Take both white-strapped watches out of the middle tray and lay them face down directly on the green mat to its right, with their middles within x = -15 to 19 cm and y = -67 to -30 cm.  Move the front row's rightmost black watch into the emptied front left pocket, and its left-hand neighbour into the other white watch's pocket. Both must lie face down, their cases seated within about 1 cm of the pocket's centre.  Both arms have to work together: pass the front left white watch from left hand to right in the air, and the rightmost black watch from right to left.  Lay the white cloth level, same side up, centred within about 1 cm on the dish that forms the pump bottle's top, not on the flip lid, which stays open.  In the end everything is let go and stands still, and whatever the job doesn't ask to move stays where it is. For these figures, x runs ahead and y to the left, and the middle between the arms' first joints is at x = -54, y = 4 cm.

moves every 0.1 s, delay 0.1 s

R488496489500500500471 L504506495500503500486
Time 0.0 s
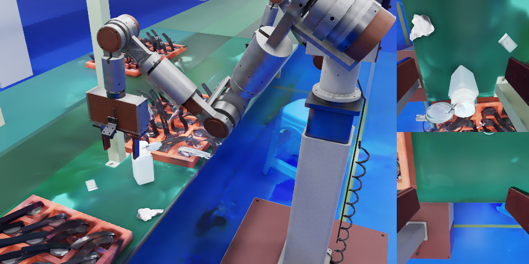C529 R557640646476597509543502590084e626627629 L445636468497600503410496544084e511612463

R474491477500500500471 L507512492500507500486
R461487466500499501487 L512518487499509499494
R454486460500498502500 L514521485499511499500e511520469
R451488459500497503500 L516524482499512499500e513523463
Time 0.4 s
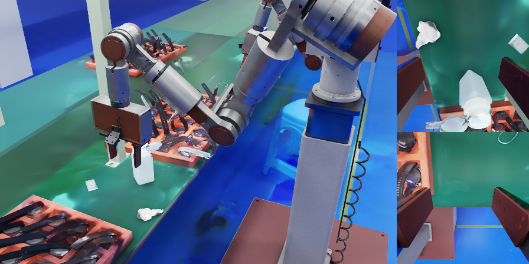C529 R544636634475596510542502591057e615626624 L450642463498600503416497554071e515617457

R450490459501496505500 L517527480499512499500
R449492459502496506500 L517527481499512499500
R449494459502496507500 L517526481499512499500
R448496460502495507500e476493480 L514524484499510499500e517514470
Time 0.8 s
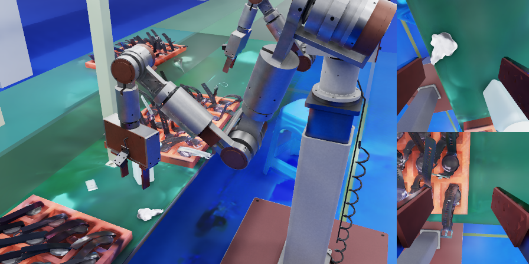C529 R523634618468594511537502593056e601624615 L457653454499600501426498567071e522624445

R449497460502495506500e476492481 L512522488499509499500e514511472
R449497461502495506500 L508518491499507500500
R448497460502495507500 L506516494500505500500
R448498460501495507500 L503514498500503499500
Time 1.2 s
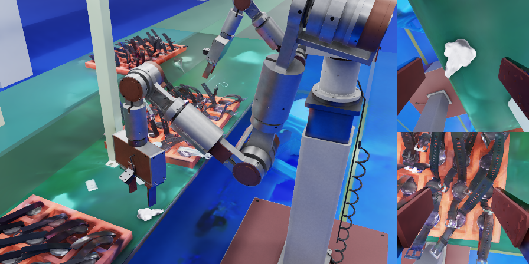C529 R502634603459590511530502595056e592620607 L460661449499600500432499573071e527628436

R448498460501495507500 L502512500
R448498461501495507500 L501509501
R448498461501495507500 L500508502
R449499460501495507500e475482490 L500505502e500501492
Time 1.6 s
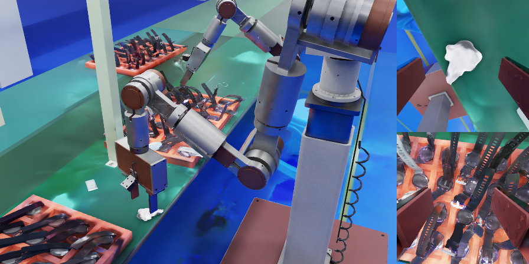C529 R480634587450586510524503597056e583615599 L460665449500600500432500574071e529629434

R449499460502495506500e474480493 L500501502e499501492
R452498464502495506500
R455497465501495506500
R465498472500496505500
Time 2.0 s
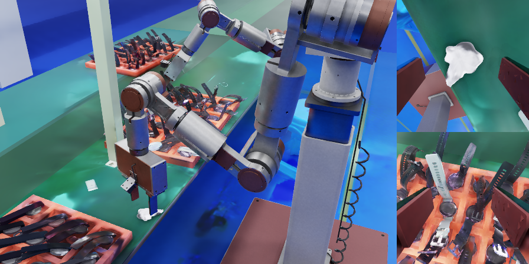C529 R460635573442581508517502599056e574608595 L460665449500600500432500573071e529629433

R474497479500497504500e484485499
R486498489e489490504
R494497496
R498498498
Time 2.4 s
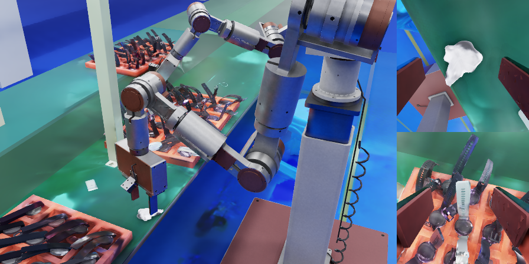C529 R454634568439579507514502599056e570604594 L460665449500600500432500574071e529629433

R499498498
R499498498
R499498498
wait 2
R494511500500499500488 L500510500
R489522502500499500488 L500519500
R489523502500499500494 L501518500
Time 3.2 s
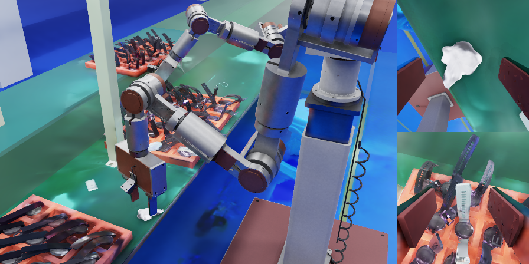C529 R451638568439579506514503599046e569603594 L460669449500600500433500574071e530630432

R489520501 L501514500
R491514500e494494505 L500510500
R492509500e494494506 L500507500
R495504500500499500465 L500503500500499501472
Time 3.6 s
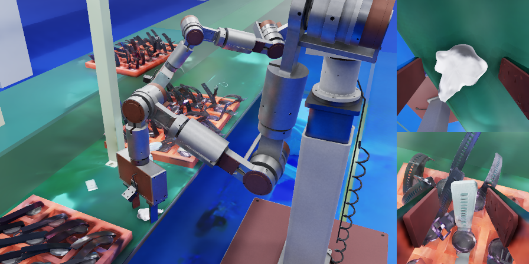C529 R447645568439579506512502599044e568603595 L460674450500600500433500574071e532630431

R499502501500500500465 L500501499500499501472e501501493
R500500500500500500483 L500501499500500500488e499500493
R500500500500500500491
R500500500500500500491
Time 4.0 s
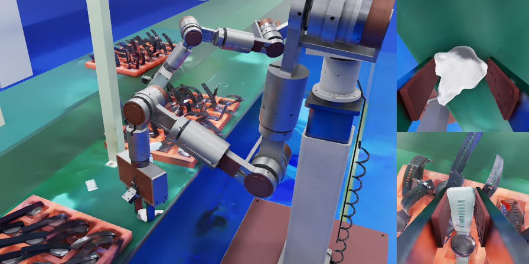C529 R447646568439579505512503599019e568602595 L460674449499600500432500574044e532630430

R500500500500500500491
hold
R500498502500503500490 L500490502500502500500
R500495504500507500490 L500480503500503500500
R500494506500509500490 L498473510500511500500
R500493505500509500490 L496468516500518500500
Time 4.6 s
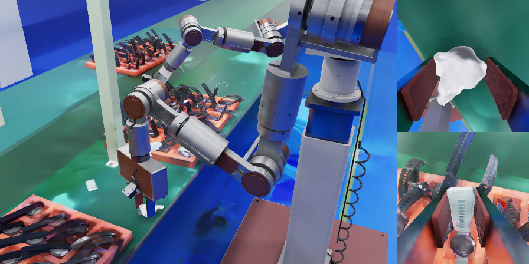C529 R447644570440579510521503598019e567601594 L461667451500600500439500579044e528629430

R500492507500511500490 L495467519500521500500
R501490508501513500490 L496469520501523500500
R504483513501514500490 L496472520501524501500
R506477517500513500490e491490503 L496473519500524501500
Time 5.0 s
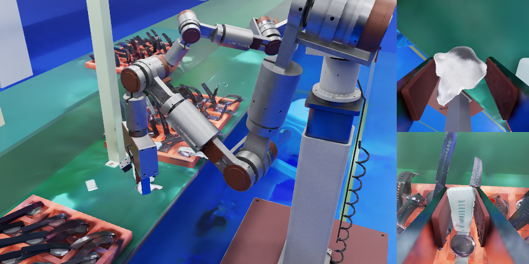C529 R448641574444580522539502592019e565598592 L459654459500600501469499595044e519626431

R509467527500507500490e494494519 L497475518500524500500
R510456537 L497477518500524500500
R513460548 L497479518500524500500
R515467553 L497480517500524500500
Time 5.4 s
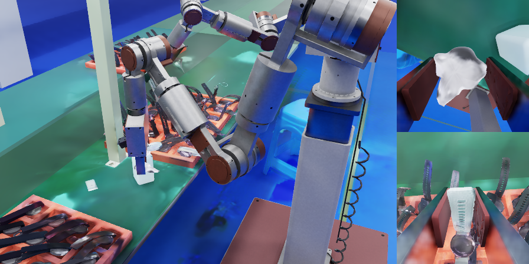C529 R452624589444579526545503589019e564597601 L458645467500600501505499600044e509622432

R517478558 L497484516500522500500
R518485560 L498487515501521500500
R520491562 L499489515501520500500
R520494562e517511529 L499490515500520500500
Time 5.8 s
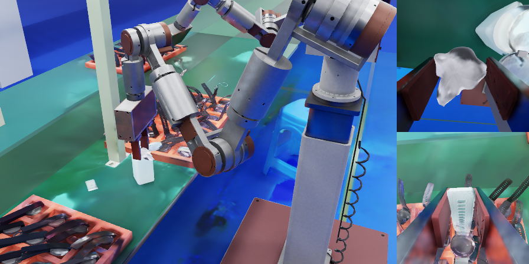C529 R460616613444579526545503589019e568599616 L458639474500600502537498593044e502617433

R520498562e519512526 L499492516500521500500
R521501562 L499493516500522500500
R522503562 L499494514500519501500
R522504562 L499495512500515501500
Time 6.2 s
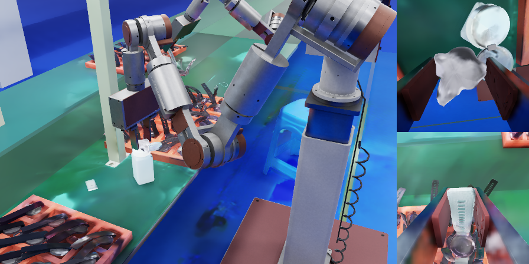C529 R469616638445579526545503589019e577603630 L458636480500600502563498577044e497614433

R521508557 L499497509500512500500
R520511553 L500498507500510499500
R515523547e524511515 L500499503500505500500
R511533543e523512509
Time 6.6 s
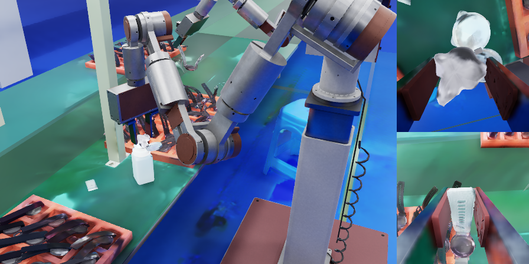C529 R477620661444579526545503589019e588607640 L458635483501600502574498568044e494611433

R509541537 Le495497494
R508543535 Le495497494
R506536526
R505527519
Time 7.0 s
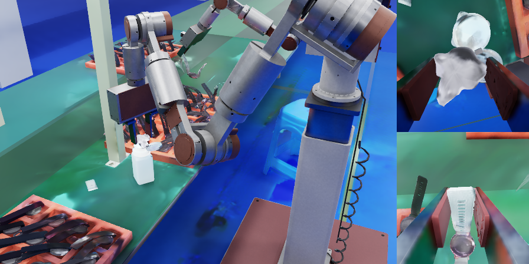C529 R481638675445579526545502589019e596611643 L457635483501600502574498568044e493611432

R502514509
R500504502
hold
hold
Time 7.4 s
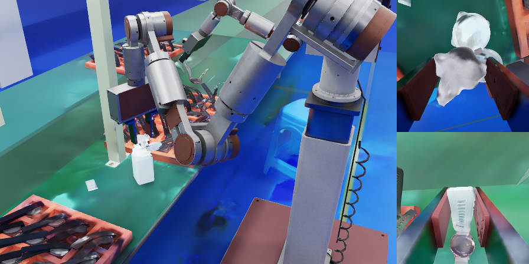C529 R481642676445580525545503589019e598612643 L458635483501600502574498568044e493611432

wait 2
R500507500499500499490 L498503510500501500500
R501516500 L496507521
R500516500 L496509521500502500500
R500513500 L496510517
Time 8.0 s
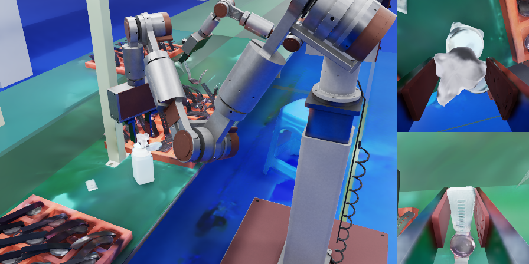C529 R481645677445580525545503589019e599612643 L456637489501600502575498566044e492610435

R500509500 L497510511
R500507500 L499510507
R500504500 L500509503
L500507501
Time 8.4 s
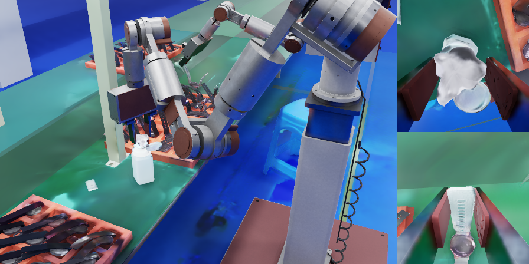C529 R481648677445580525545503589019e599613643 L455641493500600502575498566044e492610436

L500504500
hold
hold
hold
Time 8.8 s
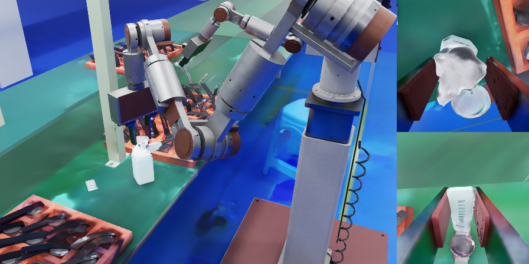C529 R481648677445580525545503589019e600613642 L455642493500600502575498566044e493610436

R500500500500499499525 L500500500500501500513
R500500500500499499525 L500499500500501500513
R506489495500502500513 L500494500500500500505
R513479491500503499500 L500489500
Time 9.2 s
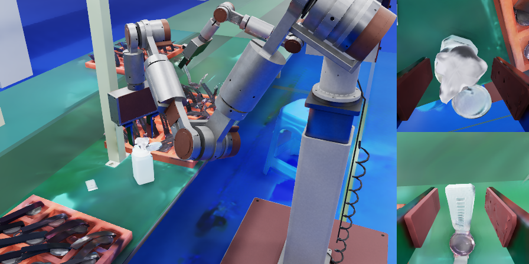C529 R482648676446580525546503589043e598613642 L456642493501600501575499566056e493610436

R517479477498508494506 L501487501
R519481464495514490506 L503487502499501501500
R518482449492518485500 L512489506501503502500
R520484442489522480500 L520490510502504502500
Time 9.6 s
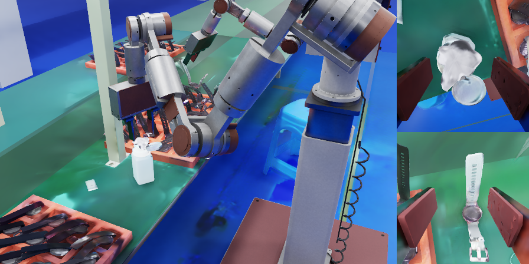C529 R491640662464589528563501577049e590610636 L457636494499600502576500564056e493610438

R518485438487524480500 L532500515504506503493
R518485436486524482500 L542507520506508505493
R517486435484523484500 L545519517505507504500
R518488435483523485500 L544528514505506503500
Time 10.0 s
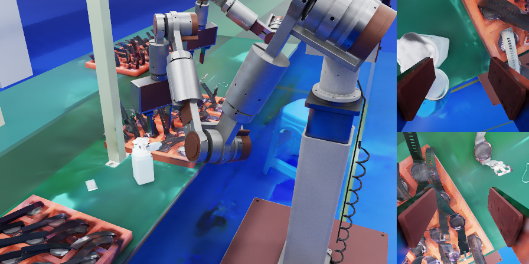C529 R498634636498599514587495549049e572601622 L473639501494599509582500557051e501616438

R516488436481522486500 L542533510503504502500
R515488435480522488500 L541535506501503501500
R512489434479520490500 L532529504
R510491433479517492500 L524522502
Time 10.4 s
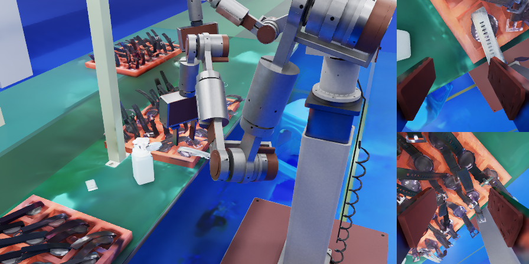C529 R504629609514598483598489519049e564595608 L489652504492599512584500554050e513624433

R506493433485513495500 L511511501
R502494433491509498500 L504503500
R498495436496505499500 Le505502505
R496497441 Le506502505
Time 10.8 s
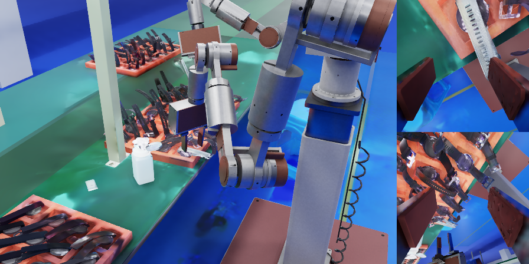C529 R505628582515593466599486504049e564595594 L492655505492599512585500553050e517626432

R496497454499500500500e501499482
R497498466e501500492
R499499484
R500499495
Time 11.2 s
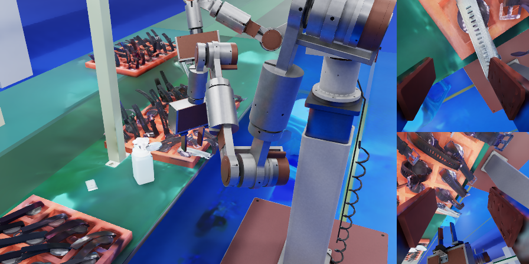C529 R503627567514593465599486504049e564594587 L492655504492599512585500553050e518627433

hold
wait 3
L509503503500490499494
L518507506500480499494
L523512507500477499500
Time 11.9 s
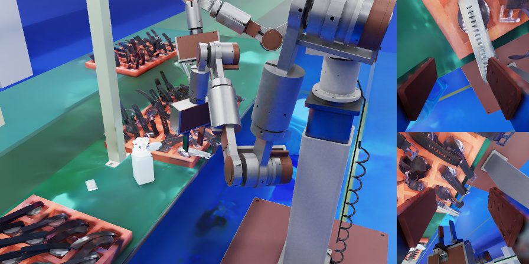C529 R503627567514593465599486504049e564594586 L495656506491599511575500566046e523628435

L524515506500477499500
L518518503500484500500
L510519501500491501500
L504517500500496500500
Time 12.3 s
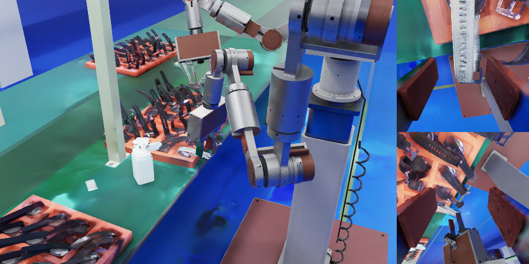C529 R503627567514593465599486504049e564594586 L502663507488599509557499582045e534631437

L501515500
L500508500499500500465
L500503500499500500465
L500501500500500500482
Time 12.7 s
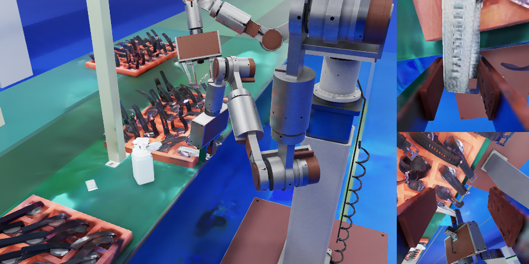C529 R503627567514593465599486504049e564594586 L503667507489599508556500583026e536632435

L500500500500500500485
L500500500500500500485
L500500500500500500485
L500494499500498500490
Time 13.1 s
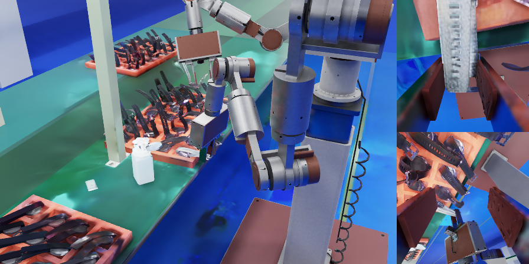C529 R503627567514593465599486504049e564594586 L503667507489599508556500583026e536632436

L500488499500496500490
L500485498500495500490
L501484496500495500490
L504477496500502500490
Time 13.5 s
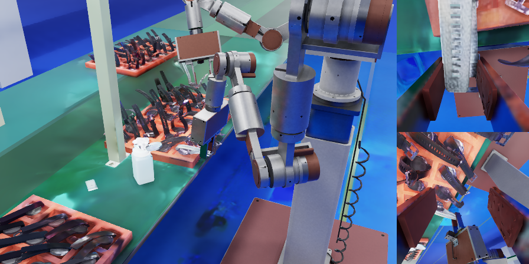C529 R503627567514593465599486504049e564594586 L503661506489599507551500586026e536631439

L505470496500509501490
L502469505500519501490
L500471514500526500490
L497473530500532500490
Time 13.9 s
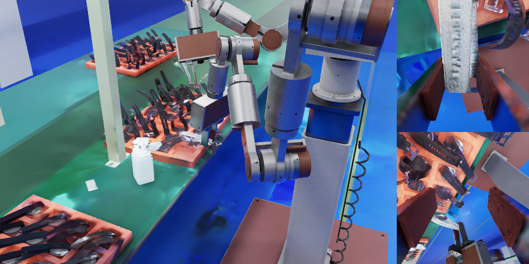C529 R503627567514593465599486504049e564594586 L504649507490599509571500570026e529628445

L494475542500536500490
L495478553501533500490
L498482560501530500490
L502487560500524500490
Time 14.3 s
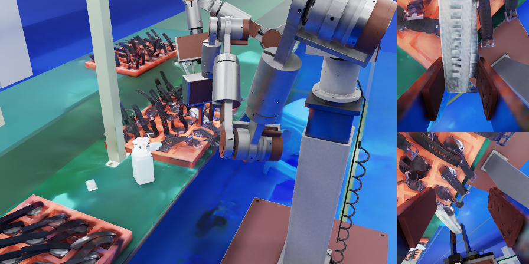C529 R503627567514593465599486504049e564594586 L504641528496599513596500526026e516618457

L503490557500519500490
L504493544500514500490e483474527
L503495533500509500490e485479519
L501497517500505500490
